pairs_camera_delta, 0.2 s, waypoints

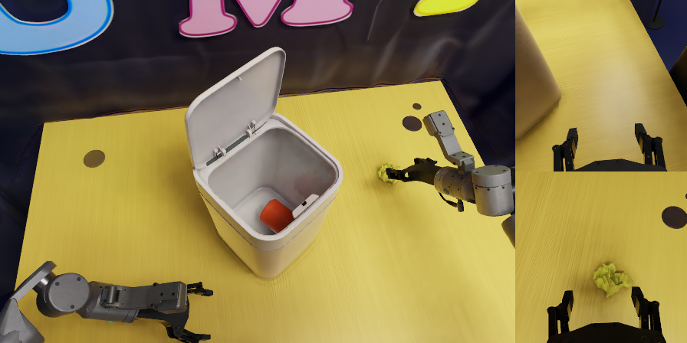R 350 -11 916, -25 -18 95, 94 -29 19, 72. L -98 271 725, 79 31 53, 0 86 -51, 72. Camera 891, 0 -51 -86

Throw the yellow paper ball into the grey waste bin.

R: position x=+3 y=+2 z=+10 rotation rx=-0.2 ry=+0.7 rz=+0.3 grip=+1 | L: position x=+0 y=+0 z=+0 rotation rx=-0.1 ry=+0.0 rz=+0.1 grip=+1
